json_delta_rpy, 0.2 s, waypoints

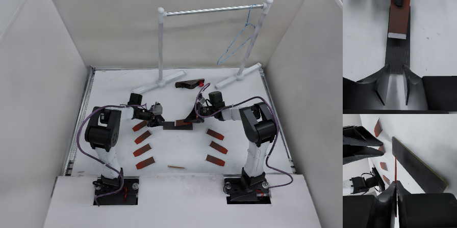R 331 -32 58, 14 88 -45, 4 -45 -89, 2. L 327 93 48, 0 -92 -39, -100 -1 2, 20. Camera -162 53 978, 50 -1 -87, -1 -100 0

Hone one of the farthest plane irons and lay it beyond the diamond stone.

{"right": {"position": {"x": -6.6, "y": 4.1, "z": -1.7}, "rotation": {"roll": -1.2, "pitch": 4.3, "yaw": -0.5}, "grip": 0.00}, "left": {"position": {"x": -6.9, "y": -4.2, "z": -6.0}, "rotation": {"roll": 1.1, "pitch": -0.5, "yaw": -2.1}}}
